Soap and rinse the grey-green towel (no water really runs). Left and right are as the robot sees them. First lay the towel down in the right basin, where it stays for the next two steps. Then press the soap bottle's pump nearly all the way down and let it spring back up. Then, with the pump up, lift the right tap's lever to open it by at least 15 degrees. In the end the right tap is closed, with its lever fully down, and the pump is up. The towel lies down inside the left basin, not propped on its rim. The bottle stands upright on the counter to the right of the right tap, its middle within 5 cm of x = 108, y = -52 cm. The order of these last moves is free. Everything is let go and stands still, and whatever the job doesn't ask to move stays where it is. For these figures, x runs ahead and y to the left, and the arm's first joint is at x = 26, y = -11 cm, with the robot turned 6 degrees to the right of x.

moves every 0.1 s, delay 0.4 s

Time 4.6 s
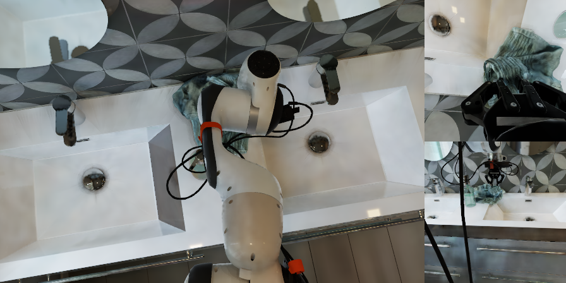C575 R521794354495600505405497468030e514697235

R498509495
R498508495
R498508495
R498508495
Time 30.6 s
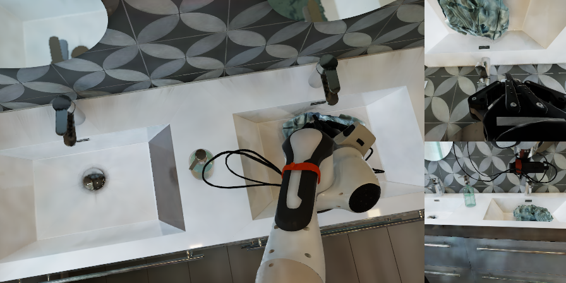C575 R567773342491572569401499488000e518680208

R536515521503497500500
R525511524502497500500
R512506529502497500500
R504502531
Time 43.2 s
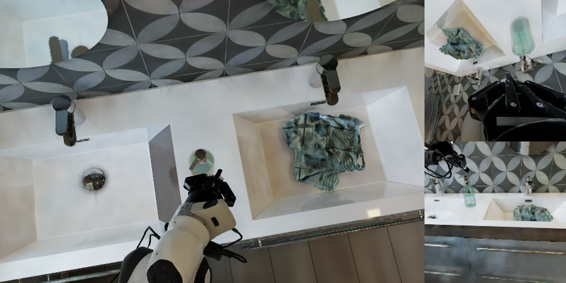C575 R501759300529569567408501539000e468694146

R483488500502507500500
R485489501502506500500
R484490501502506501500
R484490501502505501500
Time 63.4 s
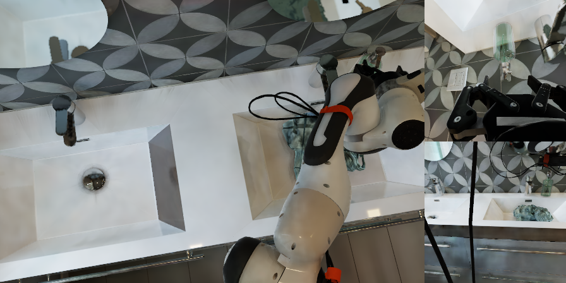C575 R610764376514566574402500519088e530705239

R499520442480496502500
R500523445480497503500
R500524447480497503500
R501527451480497502500
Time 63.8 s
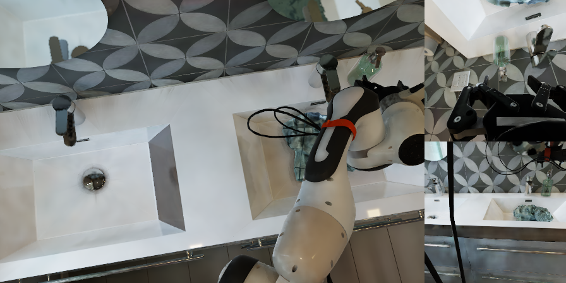C575 R608762363512572569401502515088e527695231

R501529453480498502500
R500533458480498502500
R500536462479498501500
R500539468480498501500
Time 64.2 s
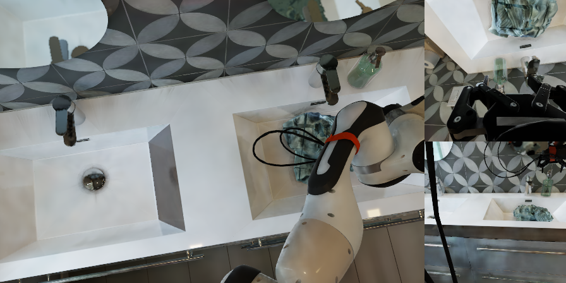C575 R607769348506583555400503508088e527691226

R502542474480499500500
R504543479481499499500
R507540484482500498500
R509534488484501498500
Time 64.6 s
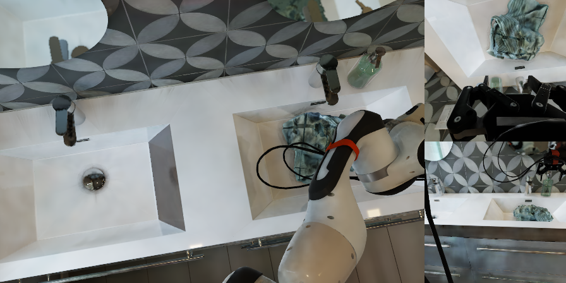C575 R605779336501592540400501500088e527691225

R512520493488502497500
R514514496489503497500
R515511496490503496500
R515510496491503496500
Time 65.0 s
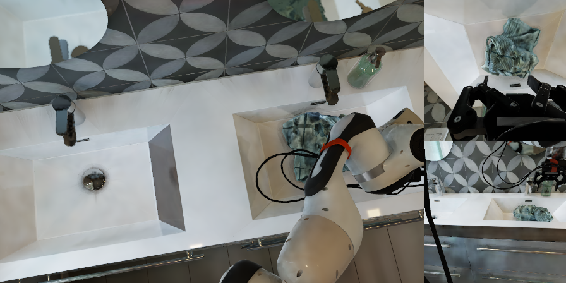C575 R602792330497597526400498494088e527693228

R515510497491503496500
R514509497491503497500
R514508497491503497500e504513512
R515507497492504496500
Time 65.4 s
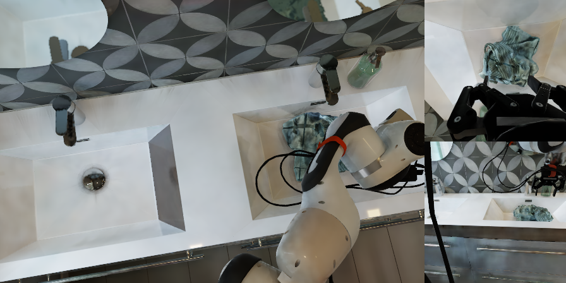C575 R601797328496598519400498492088e527696231

R515507498492504496500
R514505499494504497500
R514503500495504497500
R515501501495504497500
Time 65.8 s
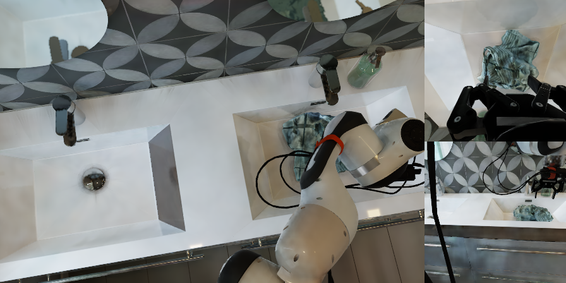C575 R600801327496599515400497490088e527697233

R515500501496504497500
R515499501496504497500
R515499501496504497500
R513499502497504498500
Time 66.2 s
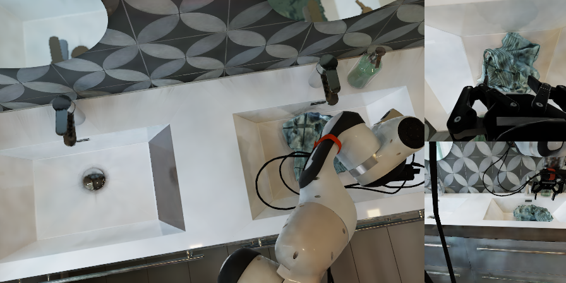C575 R600802326497599512401498490088e527698234

R510499502498503498500
R507499502
R503499501
hold
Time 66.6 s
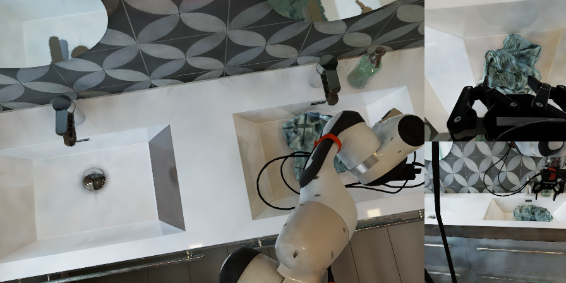C575 R602803326498599510400499492088e528699234

R500498499
R499498498
R498499498
R498499499
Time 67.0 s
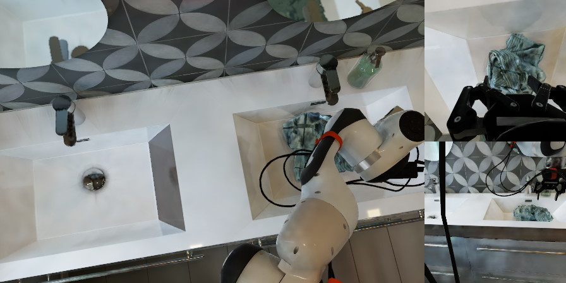C575 R604803327500600509400500494088e529701236

R497499499
R497499499
R497500499
R498500499
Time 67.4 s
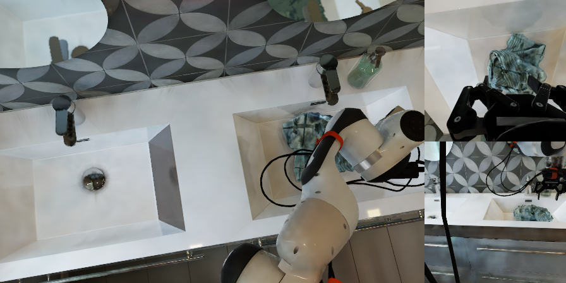C575 R605802327500600509400500494088e529701236

R498500498
R499500498
R499500498
R499500498
R498500499
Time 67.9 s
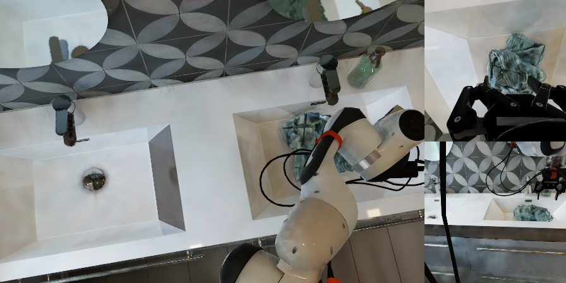C575 R604802327500600509400500494088e528701236

hold
hold
hold
hold
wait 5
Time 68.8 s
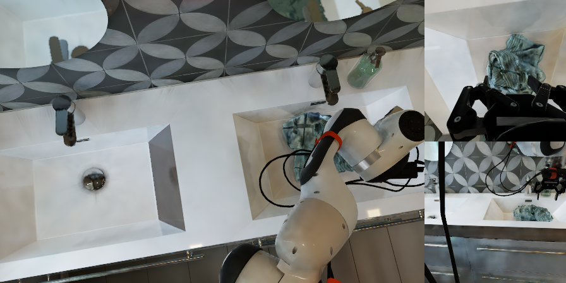C575 R604802327500600508400500494088e528700236

R499514498503501500460
R497528495506501499460
R495540496508502499460
R493543496508502499460
R494532499506501499465
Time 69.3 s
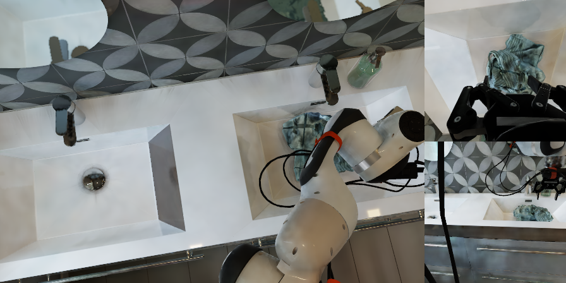C575 R604802326500600509400500494087e528700236

R497527502504500499474
R499522506503500500484
R501522508503500500494
R504518508
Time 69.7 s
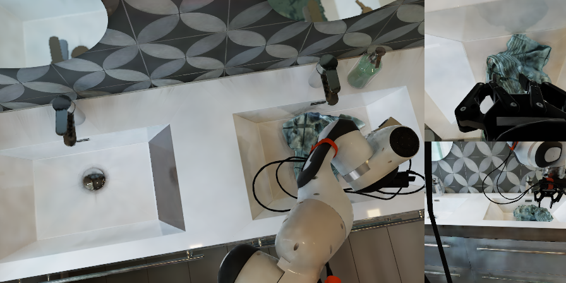C575 R603813324501599514400501496051e528700236

R506518508
R506517508
R507517509
R507517509
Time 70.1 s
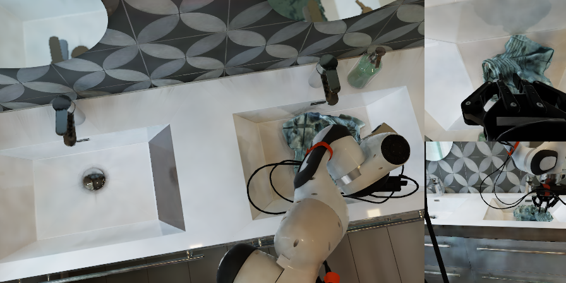C575 R601818324501599515400502496030e527701236

R507517509
R507517510
R507515510
R507512510
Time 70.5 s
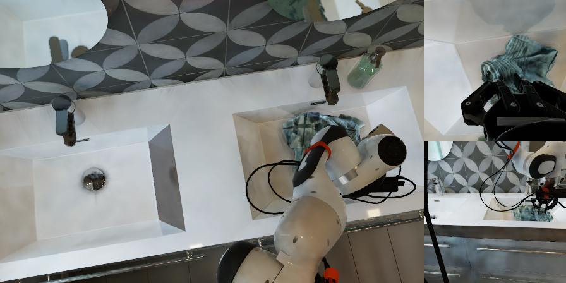C575 R601821324501599515400502496030e527702238

R507510510
R507509510
R507509510
R506508509
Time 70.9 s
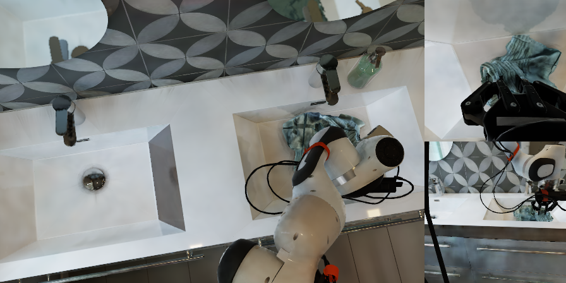C575 R601824324501599515400502496030e528703239

R505506507
R504504505
R502502503
hold
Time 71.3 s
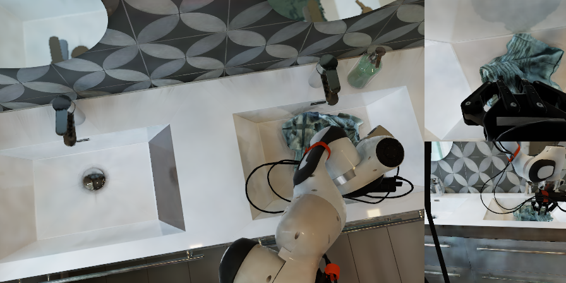C575 R601825325501599517400502496030e529704239

hold
hold
hold
hold
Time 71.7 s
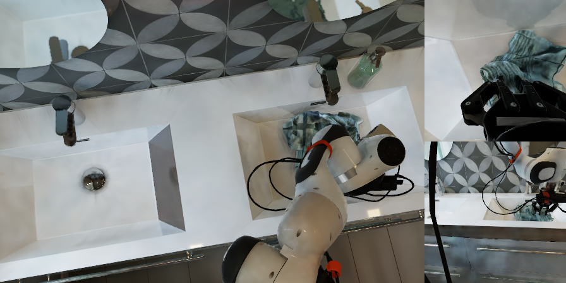C575 R602826327501599517400502496030e530706240

R499500499500500500470
R499500499500500500470
R499500499499500500472
R499499499499500500482
R498498499500500500489
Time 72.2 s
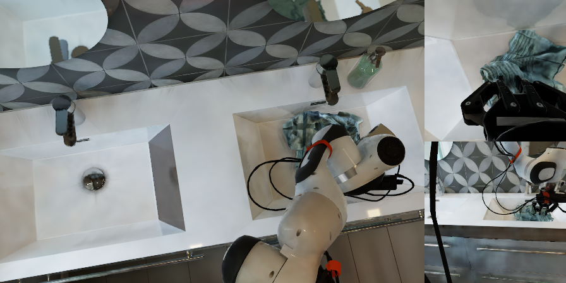C575 R603826327501599517400502496029e530706240

R499498499500500500490
R499498499500500500490
R498498499
R498498499
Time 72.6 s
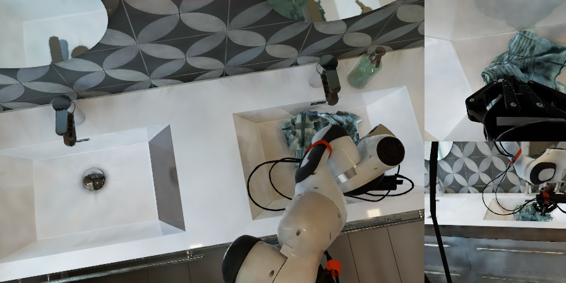C575 R603827327501599517400502496010e530706241

R499498499
R499498499
R499498499
R499498499
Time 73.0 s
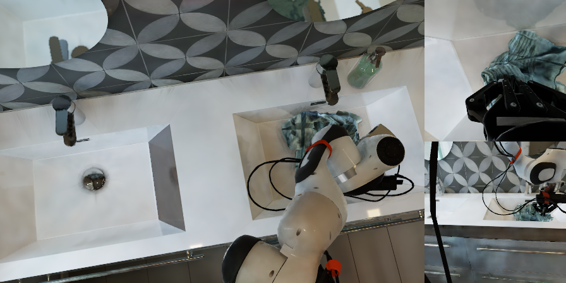C575 R603827327501599517400502496010e530706241

R499498499
R499498499
R499498499
R499498499
R499499498
R499499498
R499500498
R499500497
R499500498
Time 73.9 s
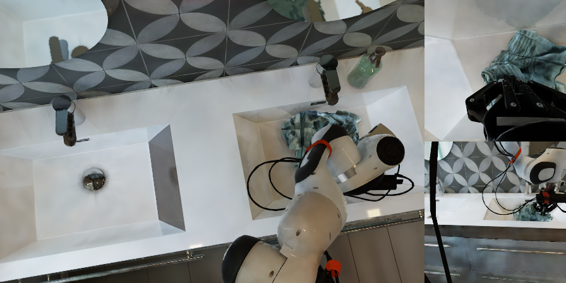C575 R603826327501598517400502496010e530706240

R500500498
hold
hold
hold
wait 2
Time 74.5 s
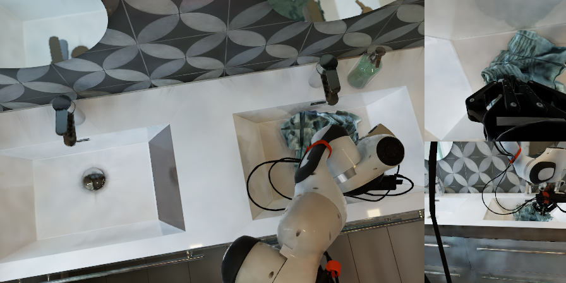C575 R602826327501598517400502496010e530706240

R501486499
R501472499
R497459499
R492452497499499501490
R486450495497493502490
R481451493495487502490
R478453492494484502490
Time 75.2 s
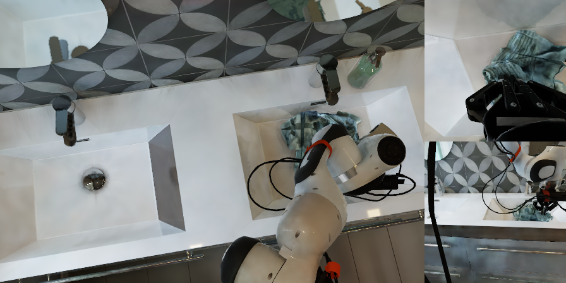C575 R603823327502598518400503495010e529704239

R479455492494481501490
R480455492494480501490
R481455493495480501490
R488467496496485500490
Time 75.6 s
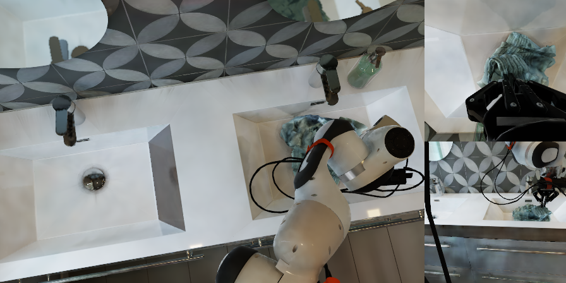C575 R600809326501599515401503488010e527698234

R495479499498490500490
R501490500498494499490
R504497501499496499490
R504498502499497499490
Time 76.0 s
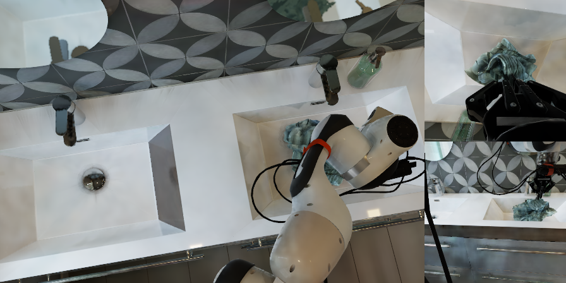C575 R593797324497599510404500471010e525693229

R504498502
R504498502
R504498503
R503499503
